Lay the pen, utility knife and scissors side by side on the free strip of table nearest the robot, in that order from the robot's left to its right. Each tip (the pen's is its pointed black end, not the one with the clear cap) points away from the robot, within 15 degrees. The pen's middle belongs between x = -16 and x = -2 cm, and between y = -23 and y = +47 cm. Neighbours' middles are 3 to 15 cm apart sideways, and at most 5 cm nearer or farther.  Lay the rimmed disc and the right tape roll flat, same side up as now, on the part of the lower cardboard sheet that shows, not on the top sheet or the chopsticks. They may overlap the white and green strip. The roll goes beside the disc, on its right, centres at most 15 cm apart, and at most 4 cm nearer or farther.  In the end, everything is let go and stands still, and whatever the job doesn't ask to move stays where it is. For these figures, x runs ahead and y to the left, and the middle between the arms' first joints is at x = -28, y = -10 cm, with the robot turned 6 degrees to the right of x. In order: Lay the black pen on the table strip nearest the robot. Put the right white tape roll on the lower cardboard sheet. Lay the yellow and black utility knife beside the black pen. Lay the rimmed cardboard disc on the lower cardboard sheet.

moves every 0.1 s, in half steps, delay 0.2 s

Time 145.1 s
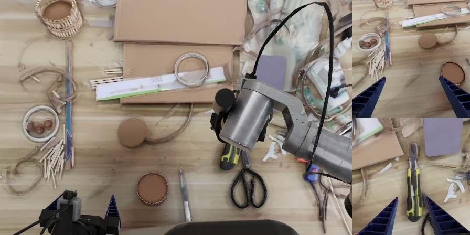C575 R538775316504598519597501475056e589696272 L452763278510560579599498489104e443697160

R498514494
R496512496
R498514496498502500500
R498514496
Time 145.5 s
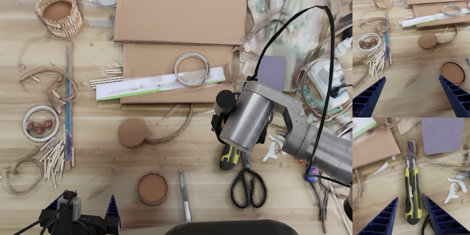C575 R538778315504598518596501474056e589697271 L452763278510560579599498489104e443697160

R498512496
R496506496
R496504496
R496502498
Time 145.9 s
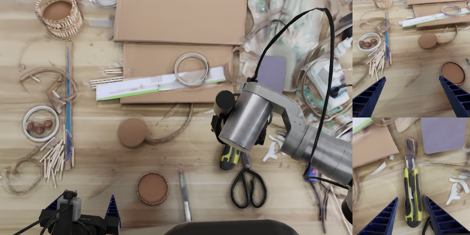C575 R538780315505598518596500472056e588698271 L452763278510560579599498489104e443697160

R498502498
R498502498
R496502498
R498502496
R498500498
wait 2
